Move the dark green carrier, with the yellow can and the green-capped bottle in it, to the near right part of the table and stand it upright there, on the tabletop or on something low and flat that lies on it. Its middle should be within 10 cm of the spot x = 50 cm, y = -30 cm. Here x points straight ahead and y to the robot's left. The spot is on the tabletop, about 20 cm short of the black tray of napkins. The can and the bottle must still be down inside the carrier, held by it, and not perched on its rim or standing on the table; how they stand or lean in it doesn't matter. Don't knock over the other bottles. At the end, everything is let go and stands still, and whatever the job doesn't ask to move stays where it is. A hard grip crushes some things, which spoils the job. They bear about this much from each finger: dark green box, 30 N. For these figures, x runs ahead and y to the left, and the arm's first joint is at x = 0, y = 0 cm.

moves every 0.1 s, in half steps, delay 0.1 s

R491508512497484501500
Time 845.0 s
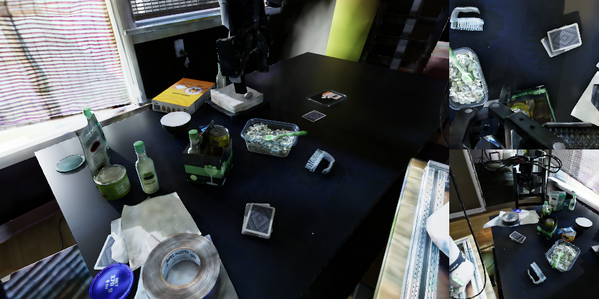C537 R515551365518598505445514418088e608447317

R481516520497468501500
R472524532495454502500
R467528541495448502500
R465530544495444502500
R462528547495444502500
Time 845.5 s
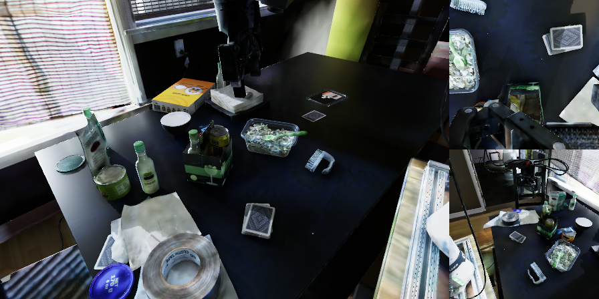C537 R512554367515599506462511408088e605448318

R460526547495442502500
R458524546495442502500
R457524548495442502500
R457526548497442503500
R457526548497442503500
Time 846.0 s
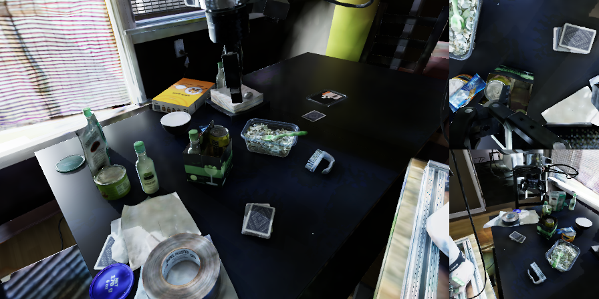C537 R507560374512599506496507400088e600449323

R459528548497442503500
R459528548495442502500
R459528548495442502500
R459528550495442502500
R459528548496442505500
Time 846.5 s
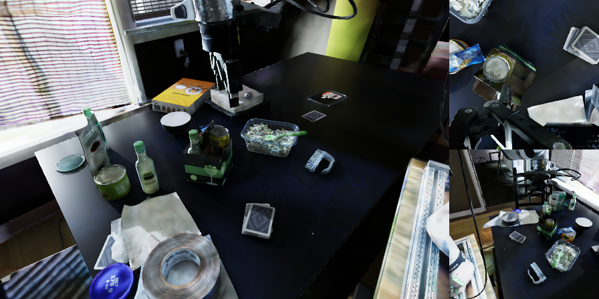C537 R501566380508599506531503405088e594451328

R459528548496444505500
R460530547496444505500
R460530547494444504500
R459532544494442504500
R457532543494442504500
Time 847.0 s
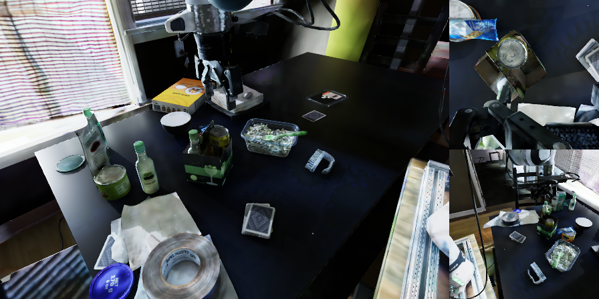C537 R496572386505600505561501421088e589453333

R456534541493442506500
R465524529494460504500
R466522525494462504500
R467520524494464504500
R466518521493464506500
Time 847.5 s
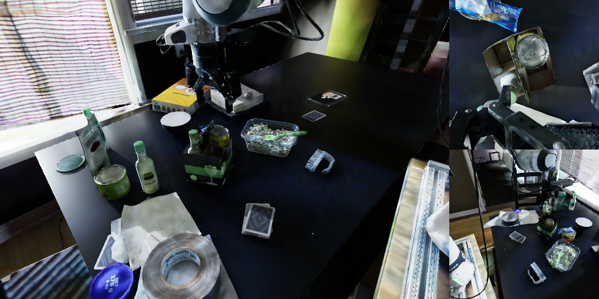C537 R492578391504600503581499442088e584457339

R471512519495474507500
R474512518495478507500
R475510514496480505500
R475510514496478505500
R475512514496478505500
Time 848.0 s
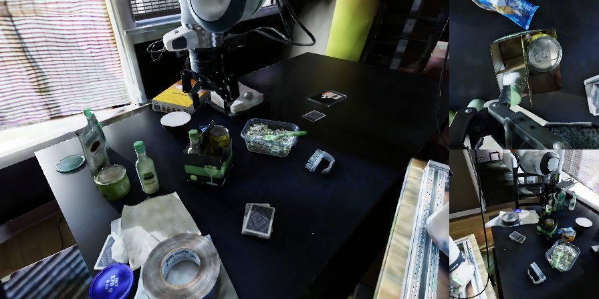C537 R490581393503600502589498455088e581459342

R474512516495478507500
R477510515496482505500
R480506512496488505500
R482500508496492505500
R483498506498494506500
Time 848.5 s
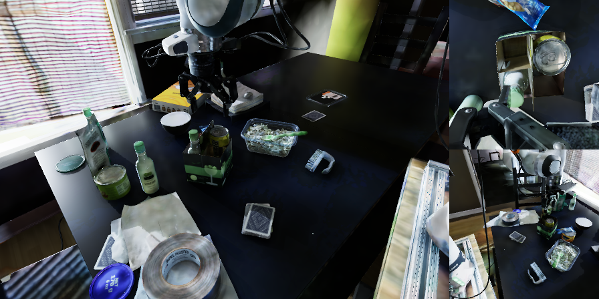C537 R489583395502600501593498464088e580461344

R484496507498496506500
R485494505498498506500
R487496506
R492498503
R495500502
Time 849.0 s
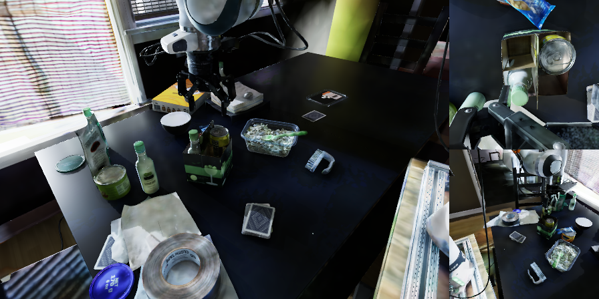C537 R487583395500600500594500466088e580461344

hold
hold
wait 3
R499518504500498500500
R495536507500496500500
R495536507
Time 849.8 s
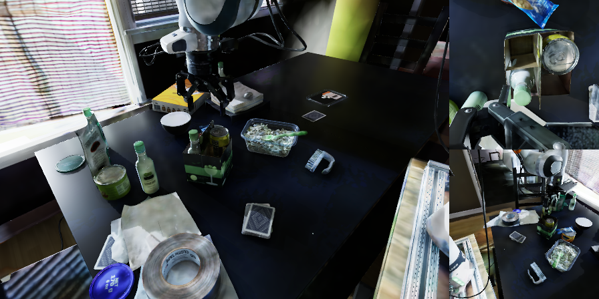C537 R487584396499600500594500466088e579462345

R497542507501494498500
R496538509
R497534512
R497530512
R499522513503496497500
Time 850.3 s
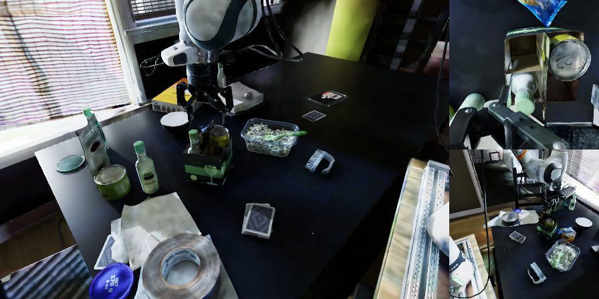C537 R486591395499600498595500468088e576464348

R501520513505496498500
R503518514505496498500
R504520512505496498500
R506520513505496498500
R506516513505496498500
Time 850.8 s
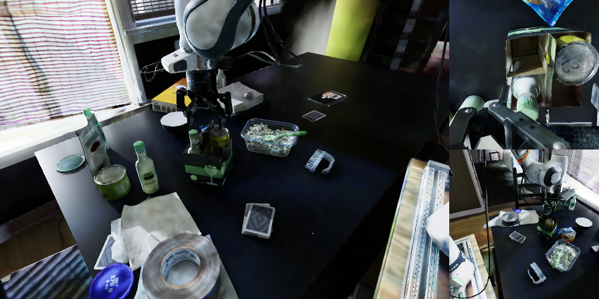C537 R485594395499600497595500469088e575466349

R506512513505498498500
R506506511505498498500
R506502511505498498500
R506500511506498496500
R506500511506498496500
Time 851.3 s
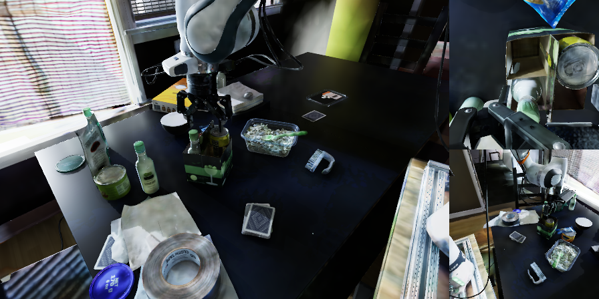C537 R485596396499600498595500469088e574467350

R505500509
R505500504
hold
hold
hold
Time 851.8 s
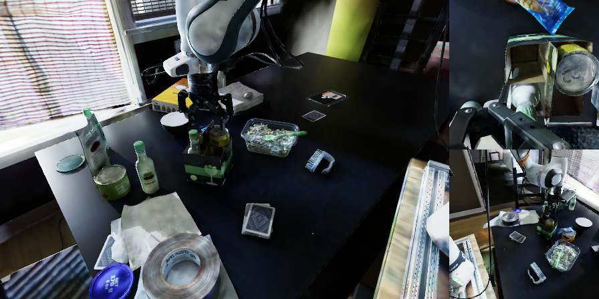C537 R486596397500600500596500471088e574467350

hold
hold
hold
hold
hold
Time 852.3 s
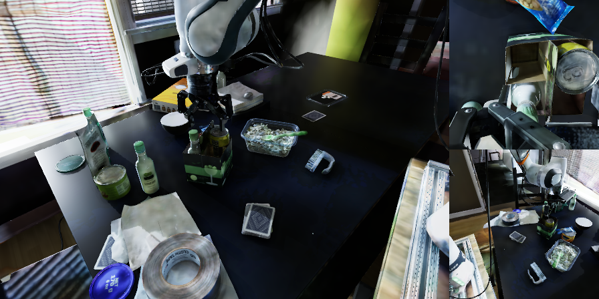C537 R486596397500600500595500470088e574467350

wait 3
R500500500500500500460
R501500498500500500460
R500500500500500500460
R501500498500500500460
R500500500500500500460
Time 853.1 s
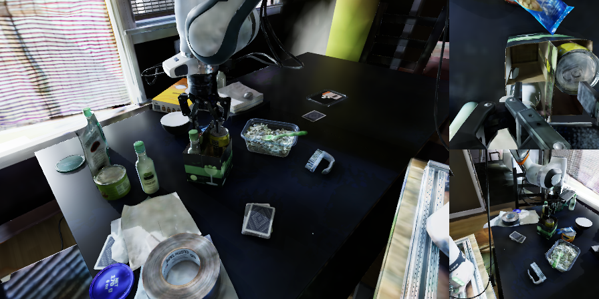C537 R486596397500600500595500470059e574467350

R501500498500500500460
R501500498500500500460
R501500498500500500467
R501500498500500500477
R501500498500500500488
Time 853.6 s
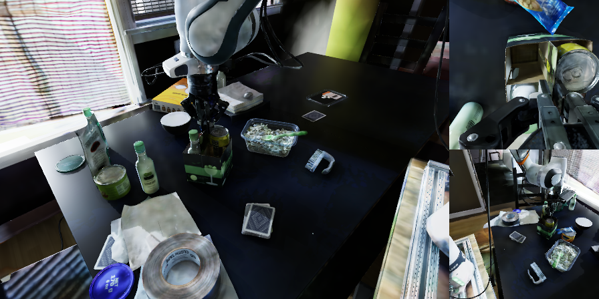C537 R486596397500600500595500469008e574467350

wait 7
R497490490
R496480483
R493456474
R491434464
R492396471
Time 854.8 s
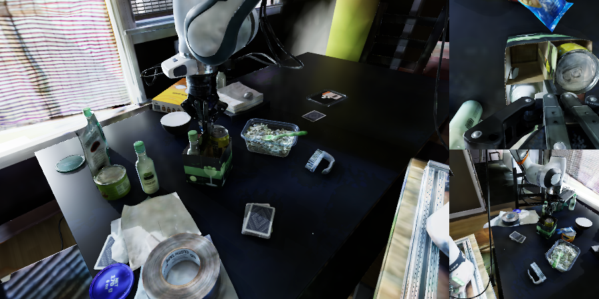C537 R485596395501600500595499469003e574466349

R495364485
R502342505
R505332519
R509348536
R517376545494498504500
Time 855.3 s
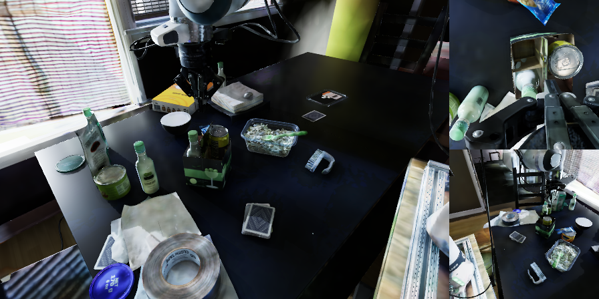C537 R484574395502600502595499469000e580460343

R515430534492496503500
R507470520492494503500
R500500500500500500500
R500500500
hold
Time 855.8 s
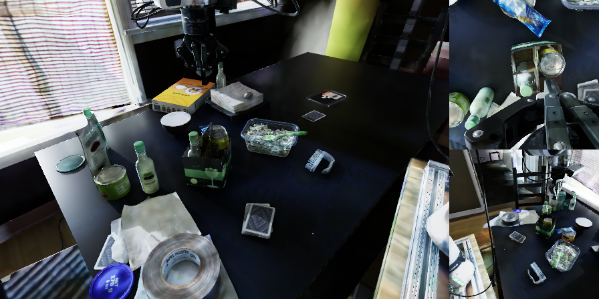C537 R487562400501600503594500467000e584457341

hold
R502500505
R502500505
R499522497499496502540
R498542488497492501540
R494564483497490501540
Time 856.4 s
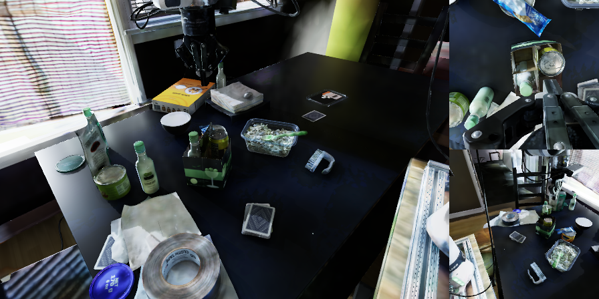C537 R487563399502600503594499467008e584457341

R488572480497488503540
R486570481496486505540
R485560483498486506540
R487540490498488506540
R488532493500488506536
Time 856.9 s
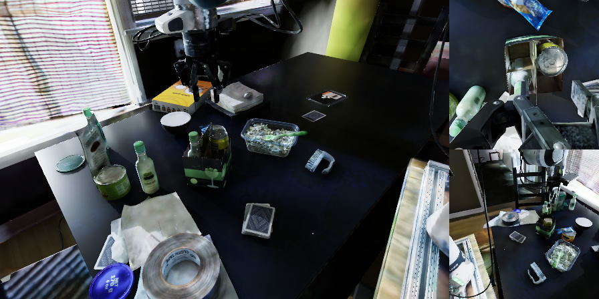C537 R487573396503600501595498470056e582459342

R487526495500488506526
R487526495500490506517
R488528493499490504507
R488528493499490504500
R487528495500490506500
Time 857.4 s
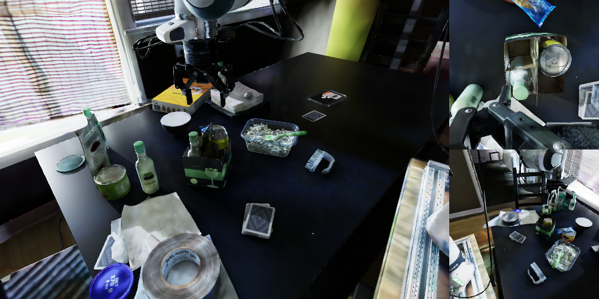C537 R487577394502600500596498473088e581460343

R487528495500490506500
R488522497500490506500
R490514498500492504500
R489510500500492504500
R489508500500492504500
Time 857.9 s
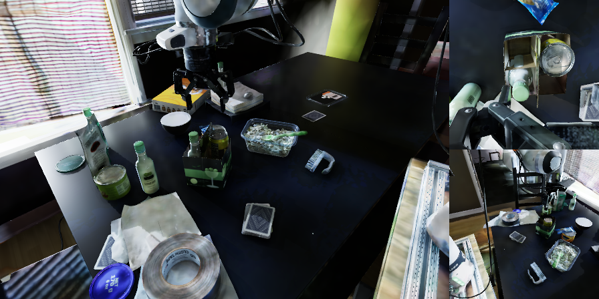C537 R487580393502600500597498474088e580460344

R489506500500494504500
R489506500500494504500
R491506501500494504500
R496506500
R498504499
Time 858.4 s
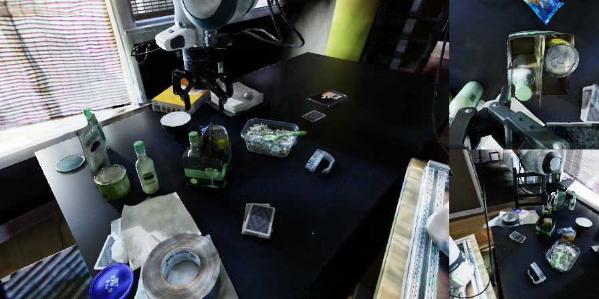C537 R486581393500600500597500477088e580461344

hold
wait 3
R501514503
R501530503
R500546504498502499500
R500554504
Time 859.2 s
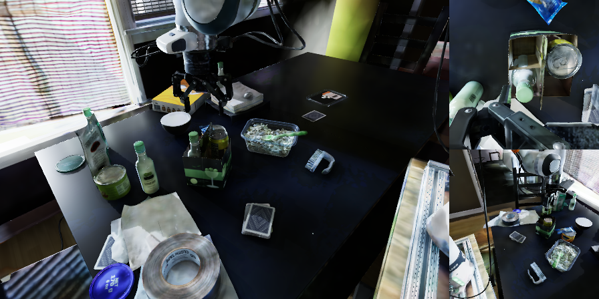C537 R485583393499600500597501478088e579461345

R500546506
R500540506
R499532508
R501526509
R501522509
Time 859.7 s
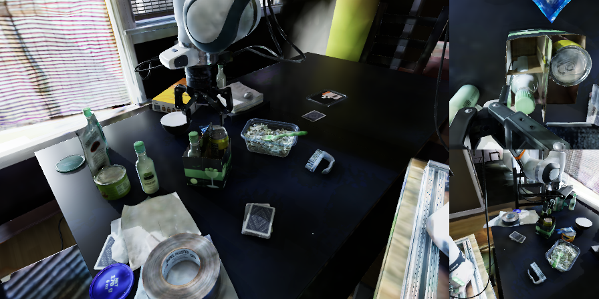C537 R485591393499600498597500478088e577464348

R501516509
R501516509
R503518510
R503520510
R503518510
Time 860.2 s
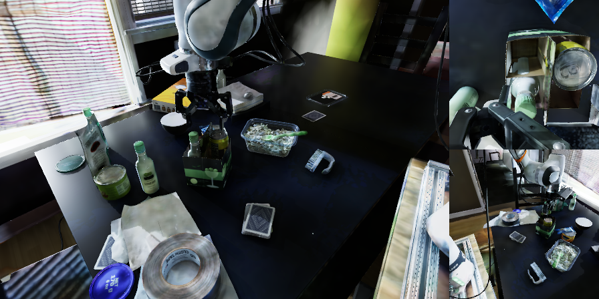C537 R485594393499600498598500478088e576465349

R503512508
R502508507
R502504507
R502502507
R502502507
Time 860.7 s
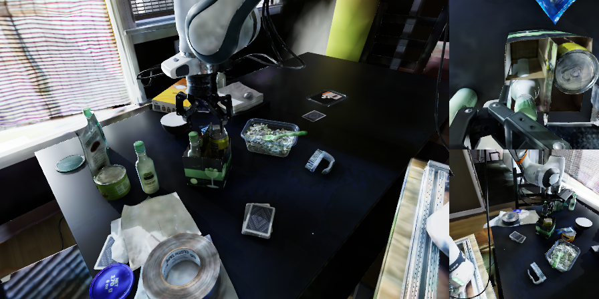C537 R485595393499600498598500478088e575466349

R502502507
R500502504
hold
hold
hold
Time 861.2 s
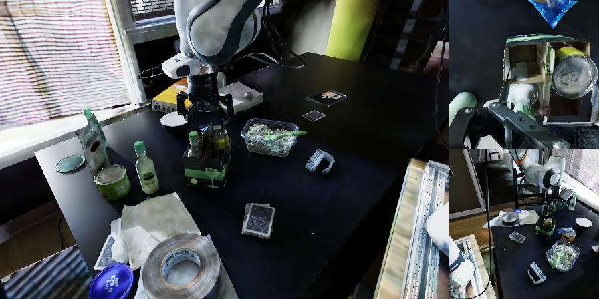C537 R486596394500600499597500477088e575466349

hold
hold
hold
hold
R497498501500502500460
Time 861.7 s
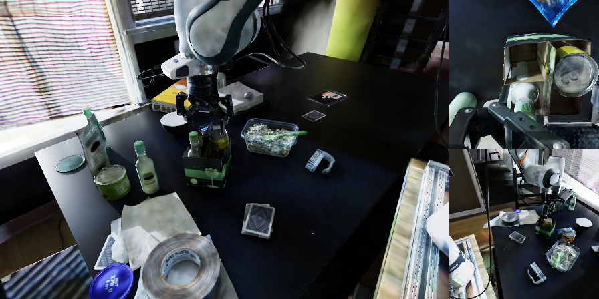C537 R486596394500600500597500477088e575466349

R497498501500502500460
R498500499500500500460
R500500500500500500460
R500500500500500500460
R500500500500500500460
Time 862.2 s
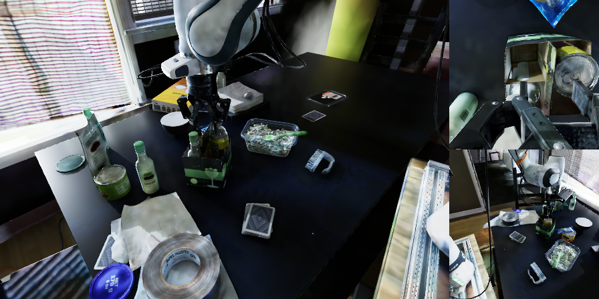C537 R485596394500600500597500476048e575466349

R500500500500500500460
R500500500500500500467
R500500500500500500477
R500500500500500500488
hold
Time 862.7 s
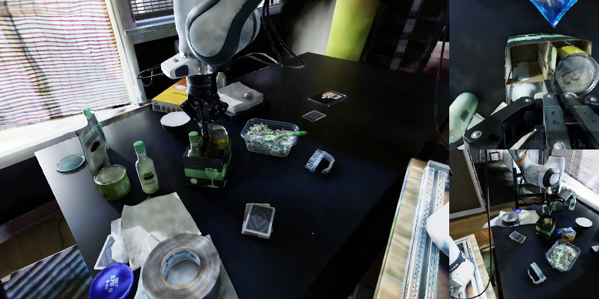C537 R485596394500600500597500476003e575466349

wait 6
R501488498
R501476498
R500450494
R499426491
R500390489
R500358485
R504338491
R508330497
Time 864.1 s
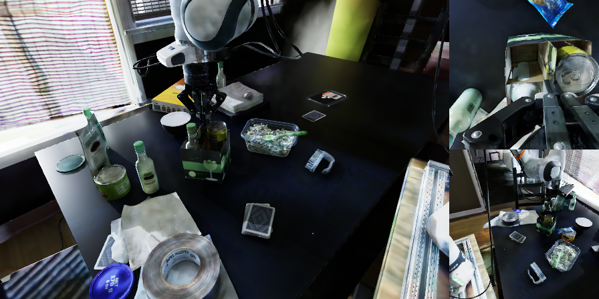C537 R484586395501600501597500477003e577463347

R514348514
R519368529
R516410524495498502497
R513442511493496502497
R508464497493494502497
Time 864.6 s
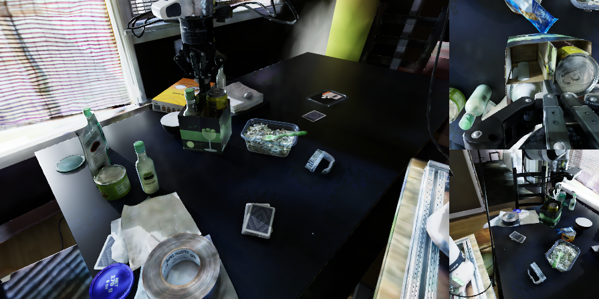C537 R486566400501600503596500474003e583458342

R503472486493494502497
R501472486493494502497
R499472487492494503497
R500472489495496502497
R502476494
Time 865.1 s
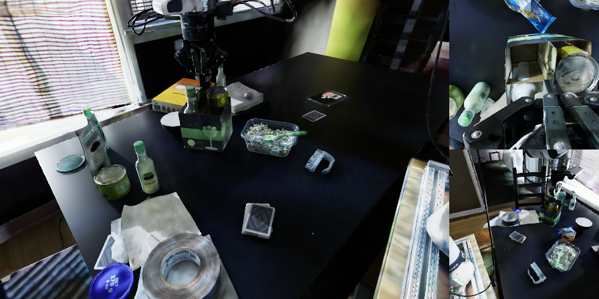C537 R486564399501600500597499475003e584458342

R505484498
R504494500
hold
R502506501
R503506499
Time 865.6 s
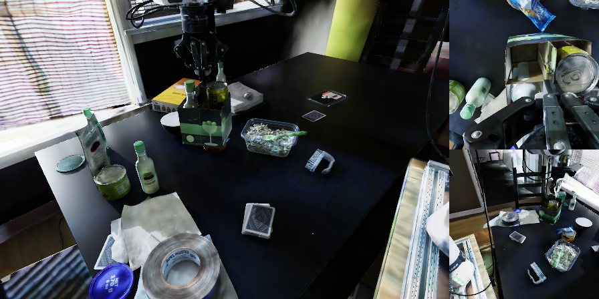C537 R486561399500600500597500476003e585457341

R501506498
R501506498
R500506500
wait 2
R497500503
R497500503
R512500518
R530500533
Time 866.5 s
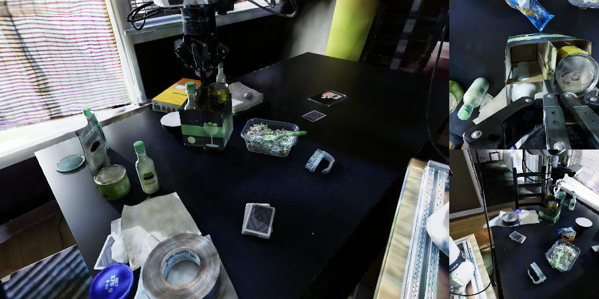C537 R487562398501600499597499476003e585457342

R551500550
R567500563
R567498559501502503497
R570494556
R569492553503502503497
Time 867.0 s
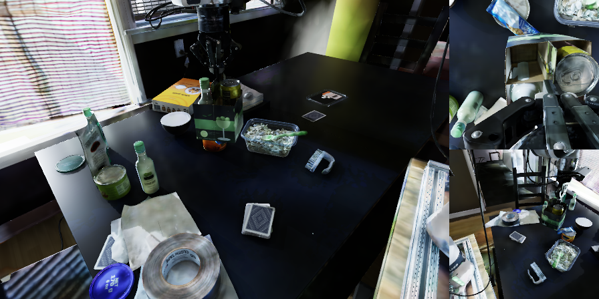C537 R496563408501600499597499475003e587457343

R571492554503502503497
R574492557502504501497
R578492559
R577494561502504501497
R576494558
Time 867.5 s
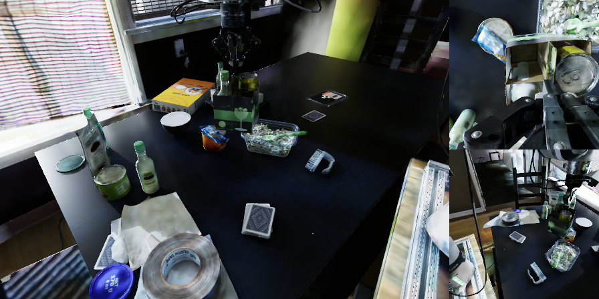C537 R509563420501600499596499472003e591456344

R576494558501502503497
R574494557501502503497
R573494559501502503497
R573494559504504501497
R571494560
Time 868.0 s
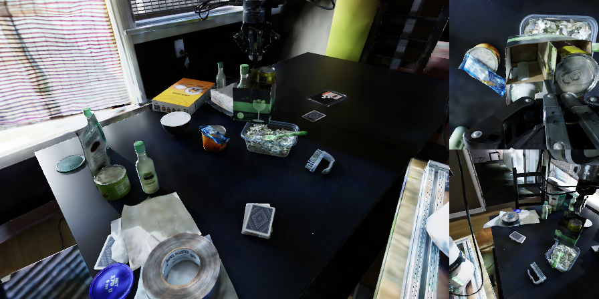C537 R524563433501600499595499469003e595456346

R570494562502502501497
R570494562501502503497
R569494566501502503497
R567494570501504503497
R564494573
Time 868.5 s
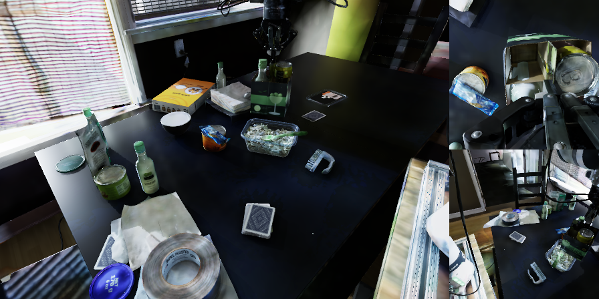C537 R538563444500600499594499466003e598456348

R563498574
R561510574500502500497
R559522573
R557530572
R549550567
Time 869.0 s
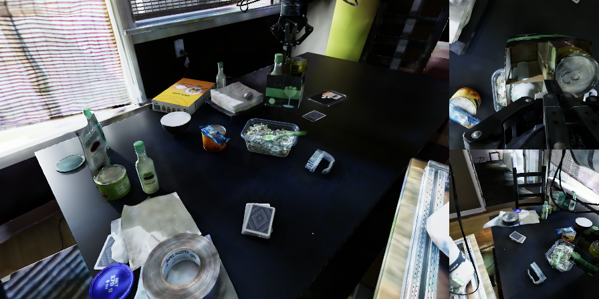C537 R553563455500600500593500464003e600457353

R540566563
R533576558
R520588547
R511592537
R504588527
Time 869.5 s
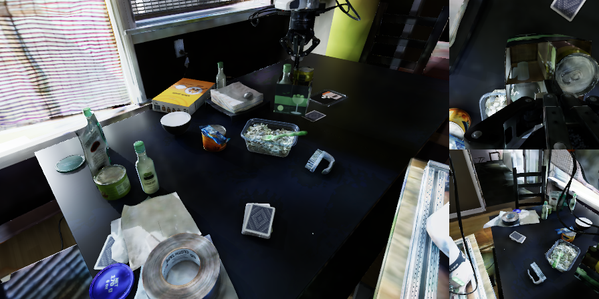C537 R561576463500600499593500463003e600462360

R498564521
R498554516
R497544514
R497540514
R497536512
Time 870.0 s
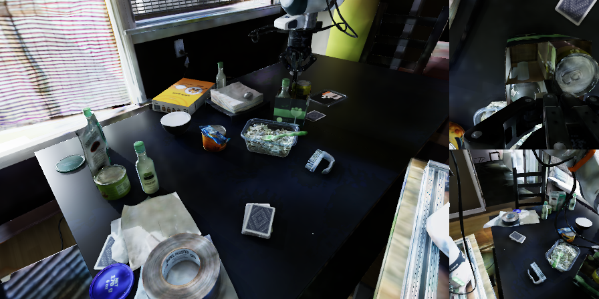C537 R562588465500600499593500463003e599466366

R500534511
R500524511
R500520511
R501518509
R501520509
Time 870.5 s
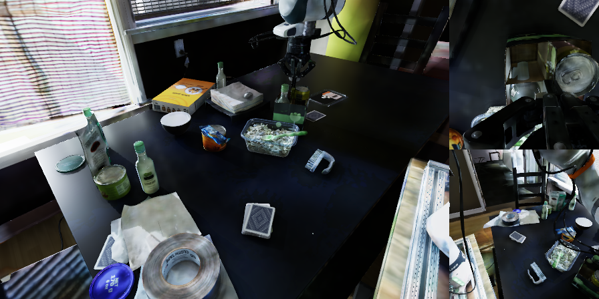C537 R561593465500600499593500463003e598468368

R499522508
R499522508
R499518508
R499512508
R501506509
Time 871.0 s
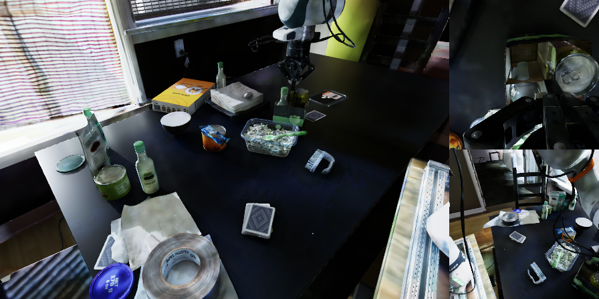C537 R561595465500600499593500463003e597469369

R501506509
R502506507
R502506507
R502506507
R500506506
R500504504
R501504503500500500540
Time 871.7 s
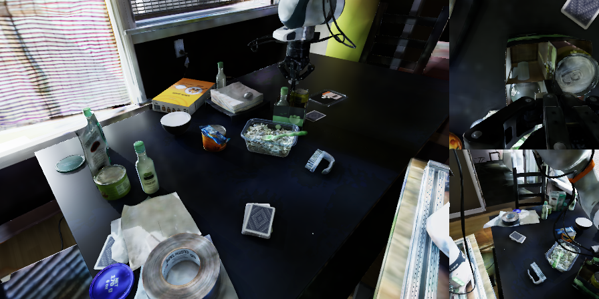C537 R561596466499600499593500464003e597470370

R501504503500500500540
R500504500500502500540
R498508493498502499540
R497480490498500499540
R497450490498502499540
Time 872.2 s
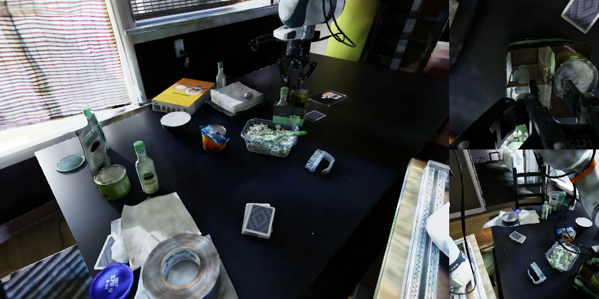C537 R562595467499600500593501464039e598469370

R499402491498502499540
R503362486496502499534
R505348483496502499524
R506352479496502499515
R506400474496502499505
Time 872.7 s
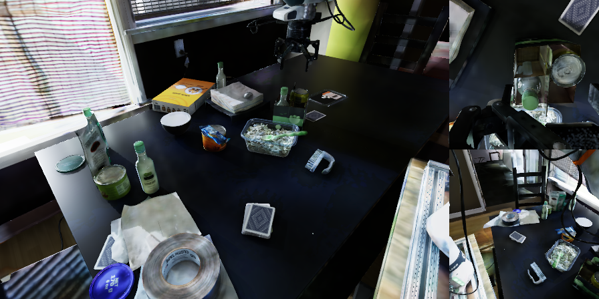C537 R561578469499600502593501464085e599466365

R506446474
R506482474494502500500
R505500476494502500500
R504502478494502500500
R504502478494502500500
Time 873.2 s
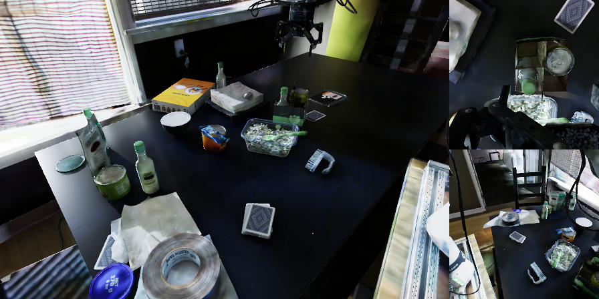C537 R561569469499600502593501465087e600462361

R503500482
R503498486
R502496490
R502494494
R503494497
